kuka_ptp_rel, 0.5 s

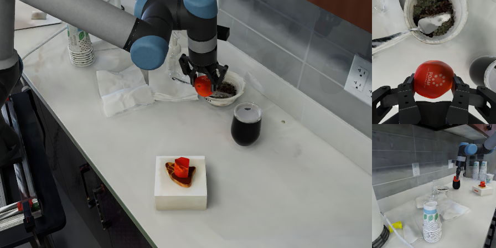R joints -210 -72 99 -120 -81 -71, 600 -149 167, 12 12 -99, 66 -75 -1, 48. Camera 157 -977 925, 30 65 -70, 91 -42 0

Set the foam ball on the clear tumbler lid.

PTP_REL {A1 -3.18, A2 11.61, A3 -17.46, A4 6.39, A5 0.15, A6 -3.22}
GRIP(8.3)
